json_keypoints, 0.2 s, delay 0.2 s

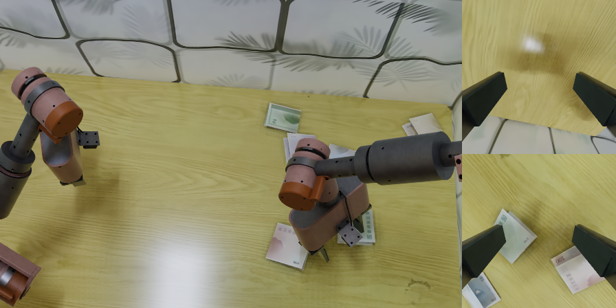R 372 -194 56, -20 -30 -93, -69 72 -9, 78. L 464 306 110, -1 1 -100, -95 -31 0, 78. Camera 69 -17 1175, 38 3 -93, 9 -100 0
{"right": {"points": [395.4, -157.9, 168.0, 405.5, -229.3, 60.3, 338.0, -158.8, 51.8]}, "left": {"points": [465.1, 305.1, 230.3, 418.1, 291.0, 110.5, 510.9, 320.8, 110.2]}}

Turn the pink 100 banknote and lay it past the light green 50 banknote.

{"right": {"points": [346.5, -100.9, 182.1, 399.9, -145.8, 72.8, 308.8, -112.7, 58.6]}, "left": {"points": [465.2, 305.3, 230.3, 417.8, 291.0, 110.5, 511.1, 320.9, 110.1]}}
